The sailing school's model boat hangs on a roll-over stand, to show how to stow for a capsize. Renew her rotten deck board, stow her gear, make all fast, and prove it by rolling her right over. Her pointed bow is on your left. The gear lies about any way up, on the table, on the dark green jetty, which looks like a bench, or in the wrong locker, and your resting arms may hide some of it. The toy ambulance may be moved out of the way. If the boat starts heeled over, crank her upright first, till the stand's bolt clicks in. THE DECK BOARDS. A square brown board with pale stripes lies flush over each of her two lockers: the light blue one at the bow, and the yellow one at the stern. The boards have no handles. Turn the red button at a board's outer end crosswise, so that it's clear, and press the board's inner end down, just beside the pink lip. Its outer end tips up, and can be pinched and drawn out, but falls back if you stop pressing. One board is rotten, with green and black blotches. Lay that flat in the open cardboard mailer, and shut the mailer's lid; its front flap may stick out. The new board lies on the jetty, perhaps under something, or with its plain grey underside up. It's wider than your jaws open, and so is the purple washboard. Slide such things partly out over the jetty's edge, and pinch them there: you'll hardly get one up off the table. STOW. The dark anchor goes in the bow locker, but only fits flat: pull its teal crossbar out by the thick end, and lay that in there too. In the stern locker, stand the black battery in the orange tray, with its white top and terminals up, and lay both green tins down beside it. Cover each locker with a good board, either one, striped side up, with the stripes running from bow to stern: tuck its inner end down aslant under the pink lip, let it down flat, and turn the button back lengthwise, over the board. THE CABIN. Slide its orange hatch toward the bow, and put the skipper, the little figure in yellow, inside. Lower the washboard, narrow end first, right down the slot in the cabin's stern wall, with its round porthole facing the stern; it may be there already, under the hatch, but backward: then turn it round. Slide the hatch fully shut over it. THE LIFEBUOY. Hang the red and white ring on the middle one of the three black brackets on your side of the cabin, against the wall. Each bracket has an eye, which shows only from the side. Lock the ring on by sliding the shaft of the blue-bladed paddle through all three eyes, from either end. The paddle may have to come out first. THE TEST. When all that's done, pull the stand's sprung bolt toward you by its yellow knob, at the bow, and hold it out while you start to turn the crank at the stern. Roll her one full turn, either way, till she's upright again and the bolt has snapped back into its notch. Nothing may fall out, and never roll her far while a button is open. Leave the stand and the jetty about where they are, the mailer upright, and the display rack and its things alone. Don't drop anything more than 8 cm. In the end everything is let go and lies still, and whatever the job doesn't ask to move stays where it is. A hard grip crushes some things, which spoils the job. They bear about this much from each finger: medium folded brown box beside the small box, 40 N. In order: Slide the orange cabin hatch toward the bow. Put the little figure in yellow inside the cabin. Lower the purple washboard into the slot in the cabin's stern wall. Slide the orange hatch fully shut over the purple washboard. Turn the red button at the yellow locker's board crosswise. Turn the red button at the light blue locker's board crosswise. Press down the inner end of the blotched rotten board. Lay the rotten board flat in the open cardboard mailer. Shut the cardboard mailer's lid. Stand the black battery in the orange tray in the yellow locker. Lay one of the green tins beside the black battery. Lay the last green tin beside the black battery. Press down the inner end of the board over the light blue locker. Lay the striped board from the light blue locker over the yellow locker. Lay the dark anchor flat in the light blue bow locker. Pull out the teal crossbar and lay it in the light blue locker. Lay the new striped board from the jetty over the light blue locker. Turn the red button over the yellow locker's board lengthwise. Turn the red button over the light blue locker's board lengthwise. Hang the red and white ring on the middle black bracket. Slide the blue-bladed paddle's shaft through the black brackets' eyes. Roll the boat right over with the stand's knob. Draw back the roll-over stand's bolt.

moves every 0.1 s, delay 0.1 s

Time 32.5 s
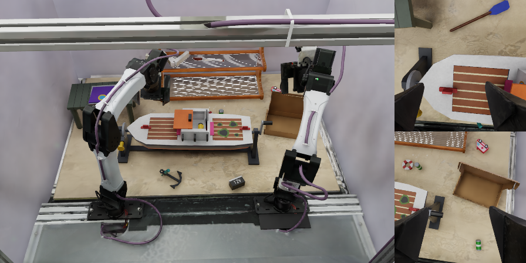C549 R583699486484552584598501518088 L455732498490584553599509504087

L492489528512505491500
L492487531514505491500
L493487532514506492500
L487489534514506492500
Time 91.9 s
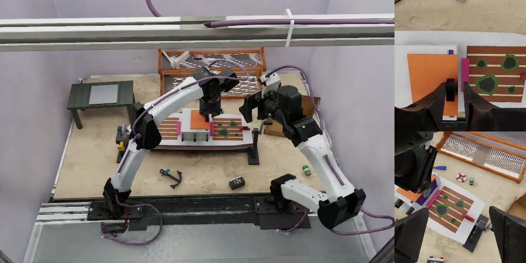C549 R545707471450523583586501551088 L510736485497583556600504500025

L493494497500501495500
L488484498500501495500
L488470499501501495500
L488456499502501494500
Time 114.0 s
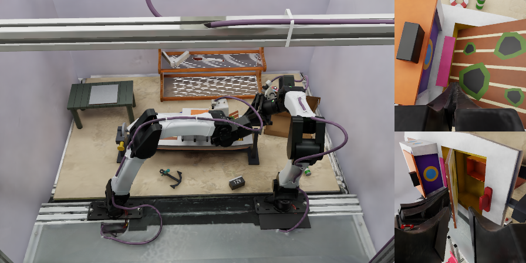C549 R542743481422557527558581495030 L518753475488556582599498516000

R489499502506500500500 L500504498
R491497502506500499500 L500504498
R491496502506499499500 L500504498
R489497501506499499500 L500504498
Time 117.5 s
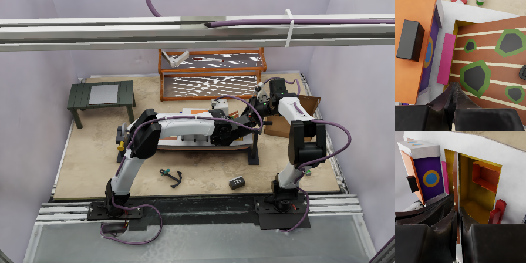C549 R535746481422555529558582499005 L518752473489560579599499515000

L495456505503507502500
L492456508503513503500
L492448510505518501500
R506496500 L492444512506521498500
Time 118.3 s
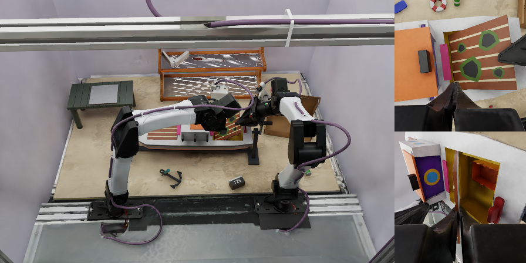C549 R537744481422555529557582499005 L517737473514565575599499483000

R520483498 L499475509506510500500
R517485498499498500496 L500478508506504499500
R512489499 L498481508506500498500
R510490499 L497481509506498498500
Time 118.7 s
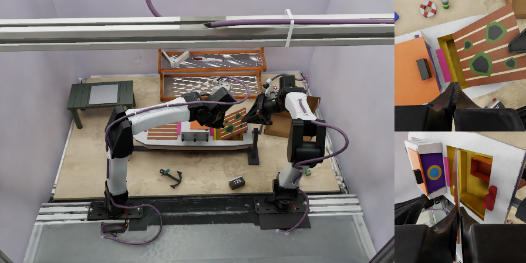C549 R542741481422555530557582499005 L518734474523566572595500470000

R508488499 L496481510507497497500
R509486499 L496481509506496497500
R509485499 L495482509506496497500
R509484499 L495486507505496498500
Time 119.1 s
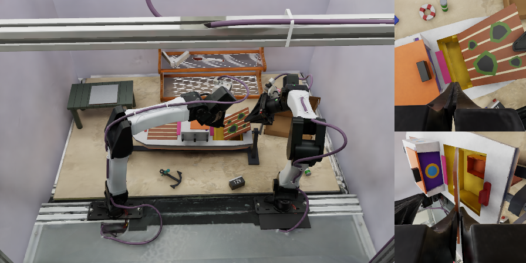C549 R545740481423556529558581498005 L518733474524565572595500469000

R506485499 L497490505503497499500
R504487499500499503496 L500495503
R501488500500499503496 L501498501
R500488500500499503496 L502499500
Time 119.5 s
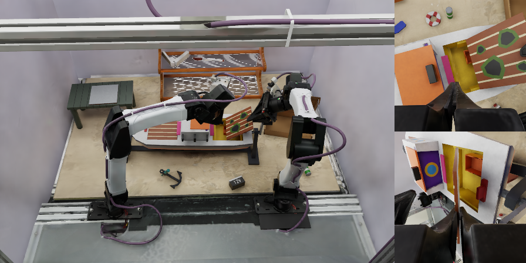C549 R547739481423557529559581498005 L517730476523561576596499472000

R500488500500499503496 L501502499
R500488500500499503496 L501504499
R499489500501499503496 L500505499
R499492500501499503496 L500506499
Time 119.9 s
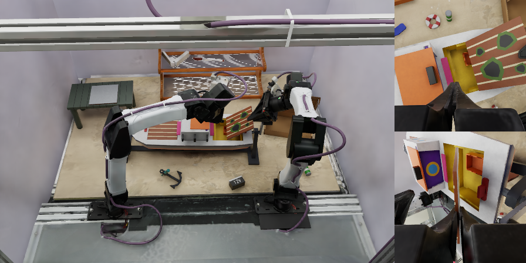C549 R548738481423557529559581498005 L517728477523560576596498472000

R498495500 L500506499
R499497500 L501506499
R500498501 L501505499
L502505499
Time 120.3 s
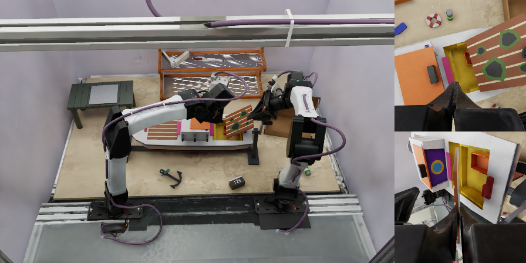C549 R547736480421555528557582498005 L517728476523561576596499472000

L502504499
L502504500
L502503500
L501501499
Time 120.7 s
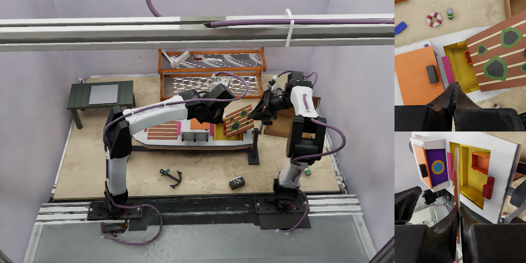C549 R547736480421555528557582499005 L517729476522561576596500472000

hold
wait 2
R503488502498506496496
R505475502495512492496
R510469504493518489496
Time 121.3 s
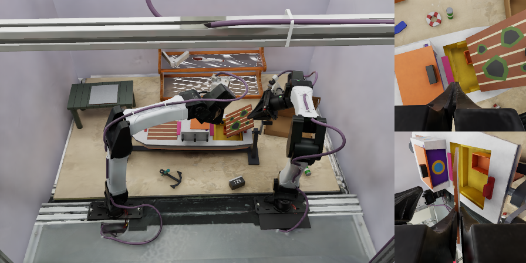C549 R548735481422555529557582498005 L517730476522561576596500472000

R514470501491523487496
R519480499489526487496
R523488499488528487496
R528497501489529488496
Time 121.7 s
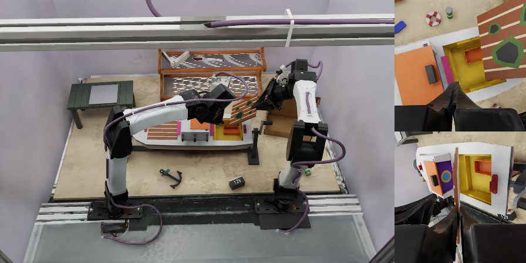C549 R551725484433563540563576485005 L517730476522562576596500472000

R533502504491530489496
R537506506493531490496
R539508507495532490496
R540513508497532491496
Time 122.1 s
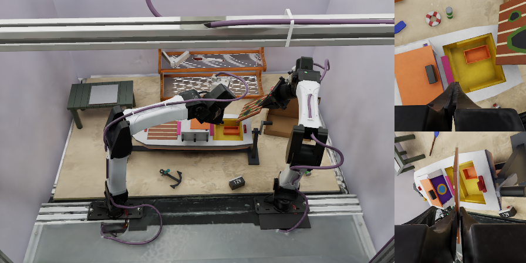C549 R559725485450572549563569464005 L517730476522562576596500472000

R541518510499532491496
R542524512500532493496
R542526514501532493496
R543527516503532494496
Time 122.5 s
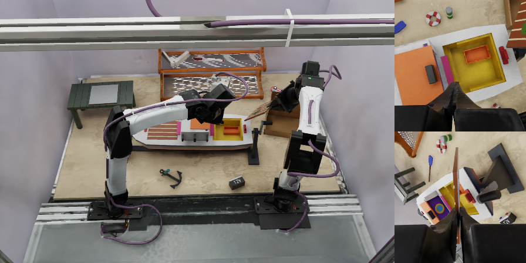C549 R569729487468575557555564446005 L517730476522562576596500472000

R543527516505532494496
R543526517507532494496
R543526517509532494496
R542525518511533495496
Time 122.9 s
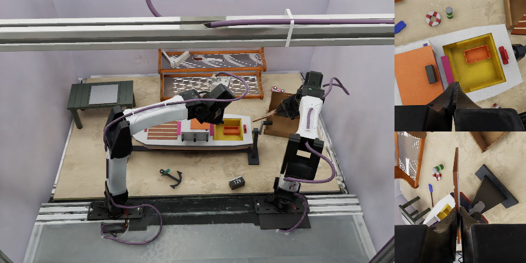C549 R579738489485576563541563434005 L517730476522562576596500472000

R541525517512533495496
R540523517513533496496
R539521517515533496496
R537519517516533496496
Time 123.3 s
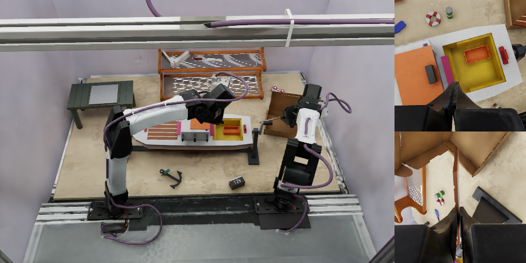C549 R586749491502573568525566429005 L517730476522562576596500472000

R535517515516532497496
R529508514515526496496
R525504513515524496496
R521502511515522496496
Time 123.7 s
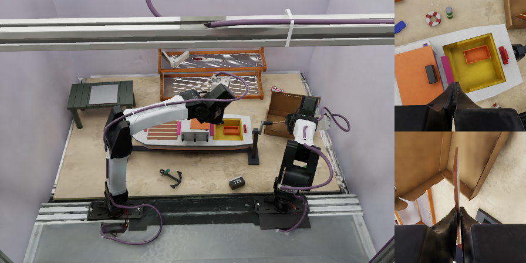C549 R593757492517569570509570429005 L517730476522562576596500472000

R518504509515521497496
R516502506512519497496
R515499506512517497496
R514497506512516497496
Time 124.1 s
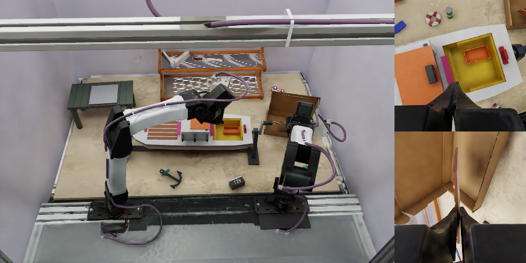C549 R595761494528564572499575434005 L517730476522562576596500472000

R513501504512516497496
R512504502511516498496
R512503502511516498496
R512500502510515497496
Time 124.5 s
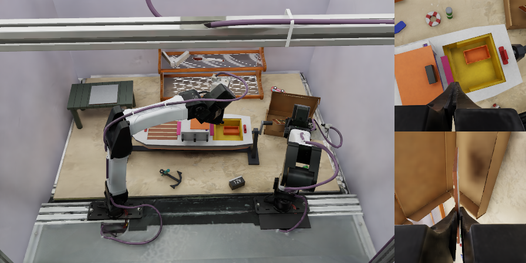C549 R596763495534559573493579439005 L517730476522562576596500472000

R512498502508512497496
R511498501506510497496
R511498500505509497496
R509500498504508497496
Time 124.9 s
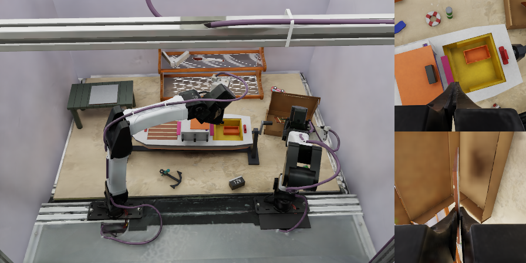C549 R597762496538556574490582443005 L517730476522562576596500472000

R509501498503507497496
R507501498502506497496
R507498499502505498496
R505497500502503498496
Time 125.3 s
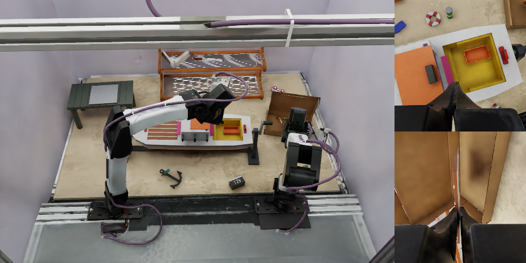C549 R599763495542554573488583445005 L517730476522562576596500472000

R503499500
R501500499
hold
hold
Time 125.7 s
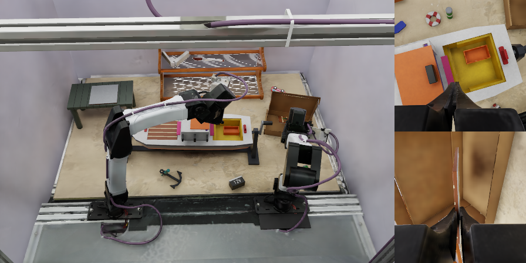C549 R600763496545552573488584447005 L517730476522562576596500472000

hold
R499506504
R500512509
R500518513501499500496
R501521515
R500518516504499500496
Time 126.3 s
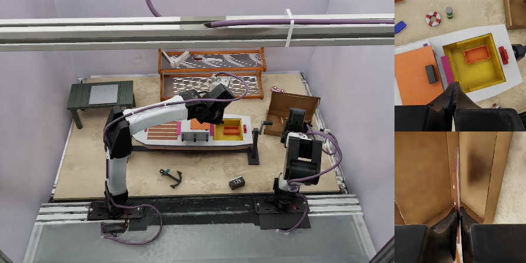C549 R600767497544554572488583445005 L517730476522562576596500472000

R501510518506499499496
R500504516506499499496
R500501515506499499496
R500500513506500499496
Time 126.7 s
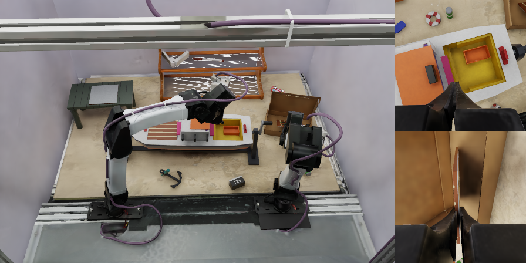C549 R600773501544553572488583446005 L517730476522562576596500472000

R500501511505500499496
R500503509504500500496
R501502509504500500496
R502502509504500499496
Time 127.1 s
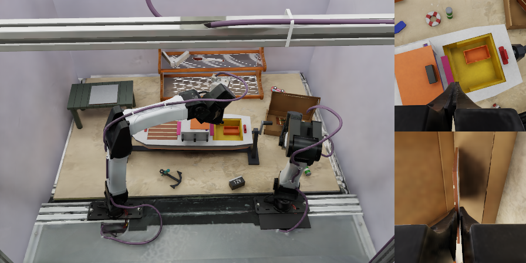C549 R601774503544550574489585449005 L517730476522562576596500472000

R502504509504500499496
R501502507
R501500505
R500500502
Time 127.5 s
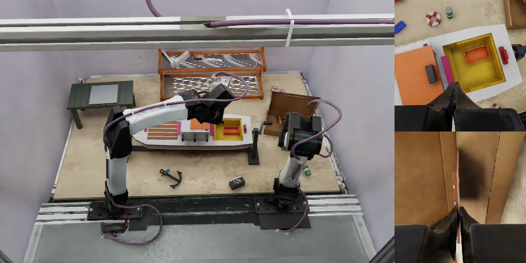C549 R601775506545548576489587452005 L517730476522562576596500472000

hold
hold
R500502500
R500503500
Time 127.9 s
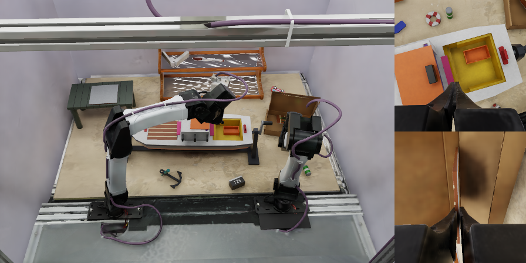C549 R601774506545547576489588453005 L517730476522562576596500472000

hold
hold
hold
hold
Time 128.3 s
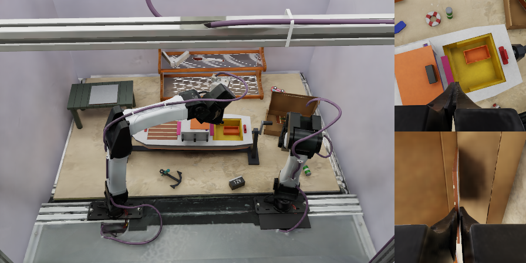C549 R601775506545547576489587452005 L517730476522562576596500472000

hold
R500500502
R500501503
R500501503
R500500503
R500500502499500500514
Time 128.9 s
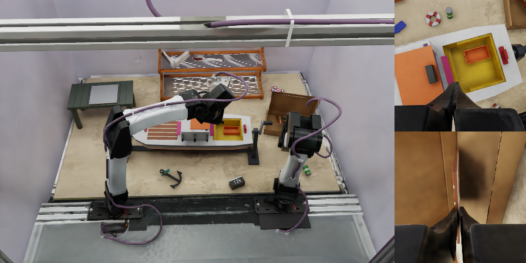C549 R601775506545547576489587453005 L517730476522562576596500472000

R500500502499500500514
R500500502499500500513
hold
hold
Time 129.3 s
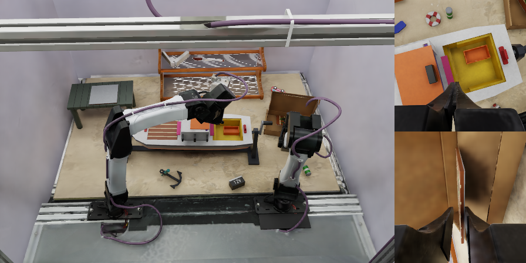C549 R601775506545547576489587453018 L517730476522562576596500472000

R500499502
R500498502
R500498502
hold
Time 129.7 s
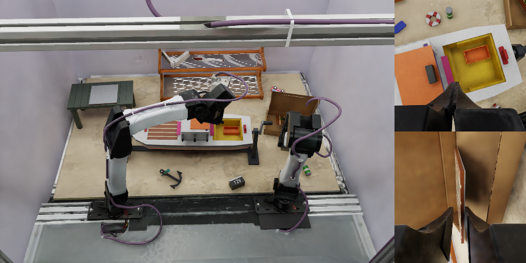C549 R601775506545548576489587452018 L517730476522562576596500472000

R500502498
R500505495
R499504491
R498503488
R497502484
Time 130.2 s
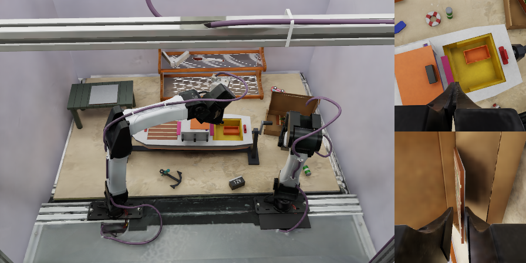C549 R601776507545548576489587451018 L517730476522562576596500472000

R496501482
R497497482
R497496482
R496493481
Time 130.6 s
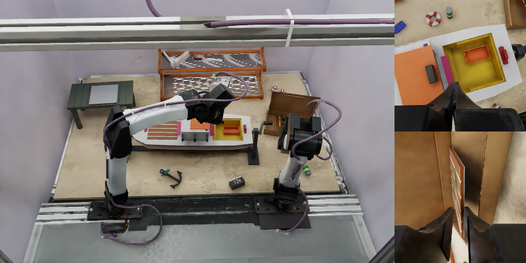C549 R600776503545548576489587452018 L517730476522562576596500472000

R496491480
R496484480
R496482480
R496492480493495496540
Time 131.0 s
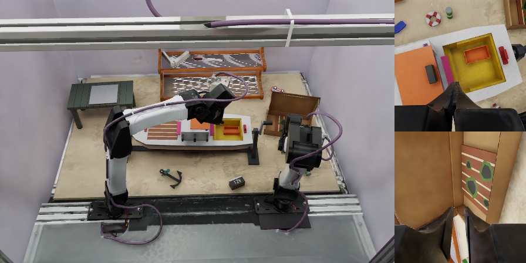C549 R600769501545543578490589456018 L517730476522562576596500472000

R497501484489490491540
R497507488486485486540
R497507491485482484515
R498501493487480482510
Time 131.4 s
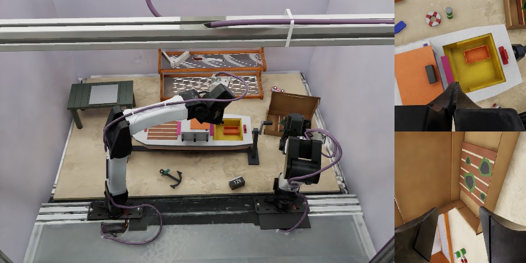C549 R599767497543546578500586449064 L517730476522562576596500472000

R497496494488479481500
R496496495489479480500
R496496494489478480500
R497497494489478480500
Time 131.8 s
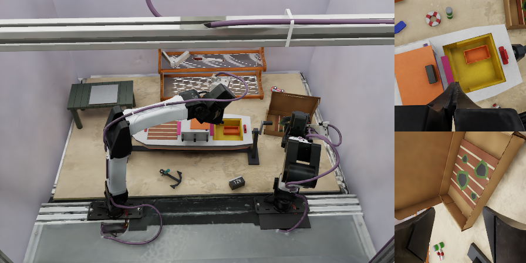C549 R598766495538548579523578442070 L517730476522562576596500472000

R498497493489479480500
R497496494489478480500
R497496494489478480500
R498495494489479480500
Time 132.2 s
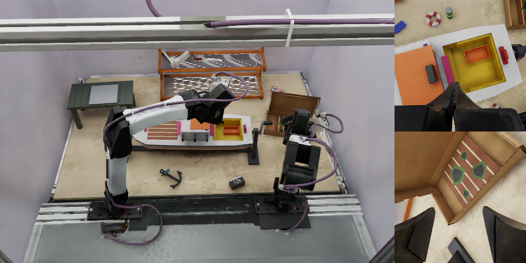C549 R598766494532551580546566440070 L517730476522562576596500472000

R498496493489479481500
R498496493490479481500
R498496492490479481500
R498496492490479480500
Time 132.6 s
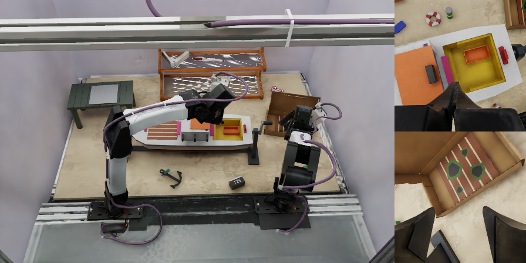C549 R597765493526554580566550444070 L517730476522562576596500472000

R498495493490479480500
R499494494490479480500
R498494494490478481500
R497495494490478481500
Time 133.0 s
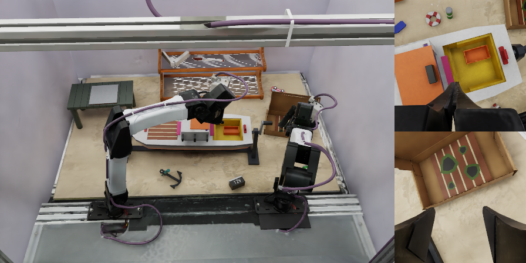C549 R598764492523558578582531452070 L517730476522562576596500472000

R496496493489478481500
R496498493489478481500
R496498493489478482500
R496499495492483487500
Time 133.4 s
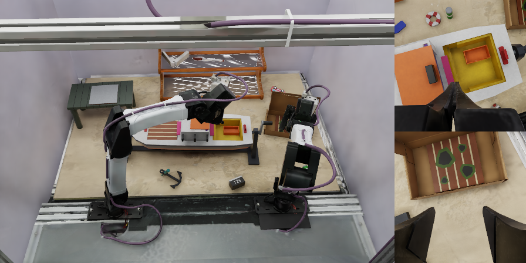C549 R598762490521562576593511465070 L517730476522562576596500472000

R496500496495488492500
R495502498497492496500
R495501499498494498500
R495500500500495500500
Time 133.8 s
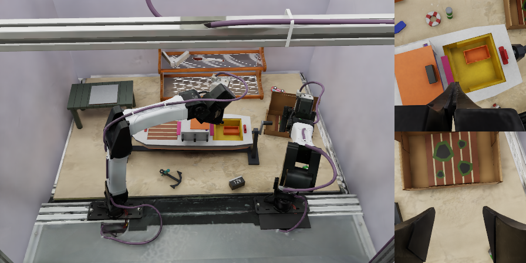C549 R598762489519564574597501474070 L517730476522562576596500472000

R496499501500496500500
R497499501501497501500
R498499501
hold
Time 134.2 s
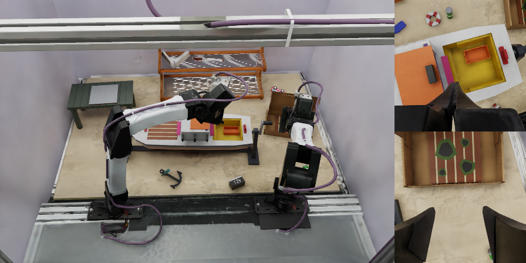C549 R597762489517565574597500477070 L517730476522562576596500472000

hold
hold
hold
hold
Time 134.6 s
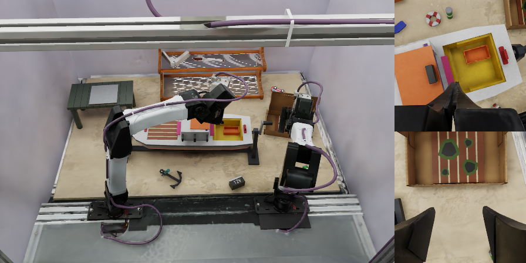C549 R596762489515565575598501479070 L517730476522562576596500472000

hold
R504479513498500500470
R507460527496500500470
R510444540494500501478
R510444541492500501500
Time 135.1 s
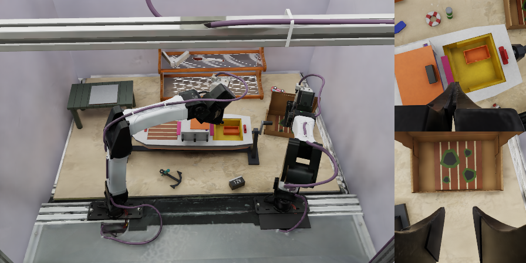C549 R598753495515564575598501479041 L517730476522562576596500472000

R508456536488500503500
R507465534484500503500
R505481533483500504500
R504495531483500503500
